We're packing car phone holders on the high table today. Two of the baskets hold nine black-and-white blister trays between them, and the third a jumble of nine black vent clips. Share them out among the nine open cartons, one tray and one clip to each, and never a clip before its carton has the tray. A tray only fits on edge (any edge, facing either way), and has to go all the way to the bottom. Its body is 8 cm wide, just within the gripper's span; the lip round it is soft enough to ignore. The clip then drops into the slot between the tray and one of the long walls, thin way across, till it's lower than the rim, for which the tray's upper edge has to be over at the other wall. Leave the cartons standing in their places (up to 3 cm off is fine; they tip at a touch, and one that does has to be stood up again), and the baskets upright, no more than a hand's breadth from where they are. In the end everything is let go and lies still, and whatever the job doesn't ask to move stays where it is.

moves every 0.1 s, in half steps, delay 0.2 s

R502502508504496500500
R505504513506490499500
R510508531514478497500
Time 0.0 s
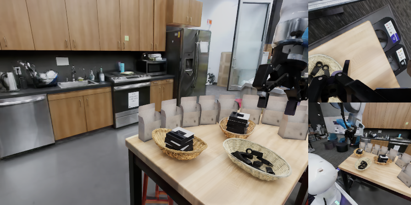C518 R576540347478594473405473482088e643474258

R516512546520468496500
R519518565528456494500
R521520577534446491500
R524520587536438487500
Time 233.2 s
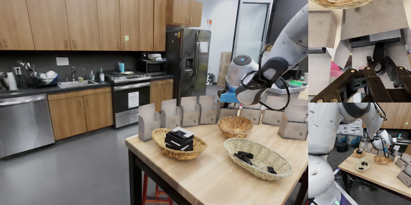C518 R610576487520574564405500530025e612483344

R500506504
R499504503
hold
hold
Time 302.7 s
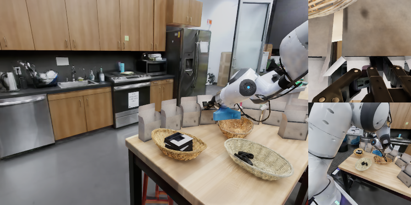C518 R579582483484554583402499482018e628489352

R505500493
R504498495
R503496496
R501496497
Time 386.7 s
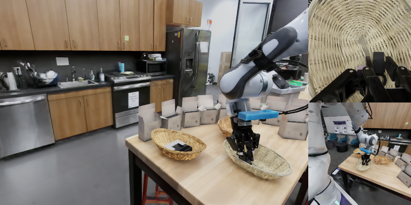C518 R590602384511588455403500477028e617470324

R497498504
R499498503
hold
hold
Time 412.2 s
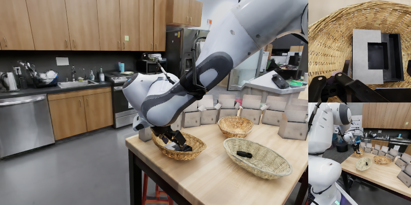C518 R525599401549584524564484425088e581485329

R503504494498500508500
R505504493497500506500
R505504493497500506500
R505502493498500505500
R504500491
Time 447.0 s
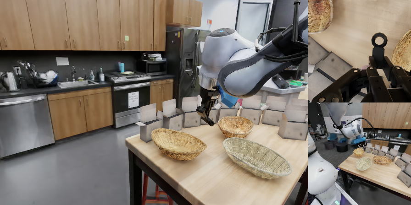C518 R549566413505589546434537435018e616464300

R401476553528504526490
R404478554526504527490
R400480556524504528490
R399482556523504531490
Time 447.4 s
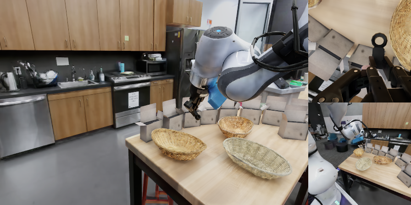C518 R539562417498582557428539442018e614465302

R405486555520502528490
R402494555518500534490
R396500556515498540490
R415506548509496534490
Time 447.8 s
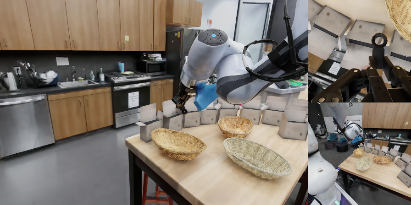C518 R525557422487572569421534449018e611466308

R413516549505494538490
R405522551503492544490
R399526552504490550490
R399534554501488549490
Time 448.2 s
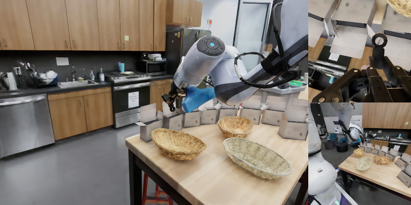C518 R515556426475564572417523450018e608468315

R421534547497490538490
R428540543495492530490
R433546540495492525490
R445540529496492518490
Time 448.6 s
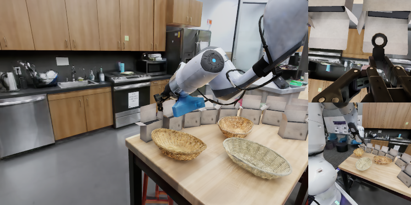C518 R505558432459555573415507448018e603473324

R455548526495492512490
R466550525494494506490
R471550522493496504490
R475550520495496503490
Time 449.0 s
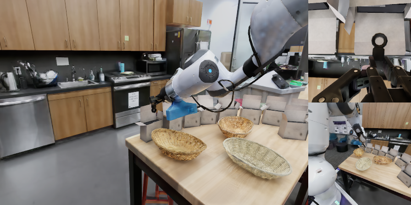C518 R500562434455552573416502446018e601476329

R478548518496496502490
R482544517
R484542517
R486536516
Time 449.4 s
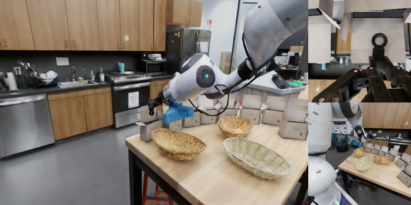C518 R498566436454552572416500446018e599478333

R486536516
R486538516
R487534514
R490532512
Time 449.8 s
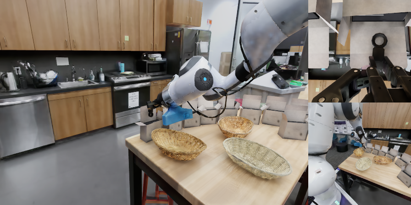C518 R497568437454552572416500446018e598480335

R491528509
R493524508
R493524508
R493524508
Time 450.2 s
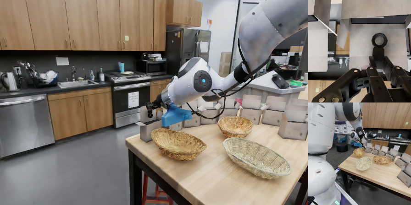C518 R496569437453552572416500446018e598481336

R493522508
R494516506
R496508502
R498502501
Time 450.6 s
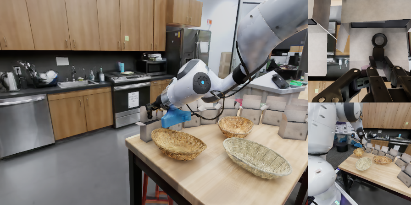C518 R496571438453553571416500445018e597482337

hold
R501496497
R503496496
R503498496
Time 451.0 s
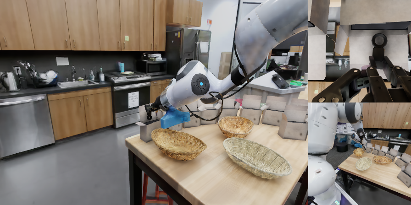C518 R495572439453553571416500445018e597482338

R503498496
R503498496
R503498496
R503498496
R503498496
R504498498
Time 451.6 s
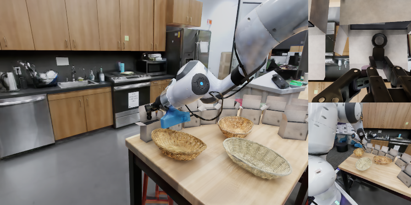C518 R495572439453553571417500445018e597482338

R504502498499504498490
R504508498499508498490
R505514497499508498490
R507518496501506497490
R511518494503506496490
R512516493503506496490
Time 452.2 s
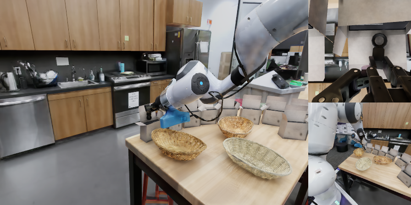C518 R495572438453553570416498446018e597482338

R513514491504506498490
R515512490504506498490
R511510492504504498490
R510510493
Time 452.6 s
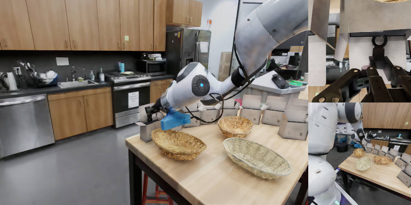C518 R496575437454554570416499446018e597482338

R508516494
R509522495
R509524495
R509528495
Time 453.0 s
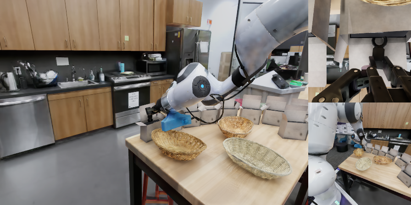C518 R496575437454554571416499446018e597482338

R509534495
R507540496
R509540495
R509540495
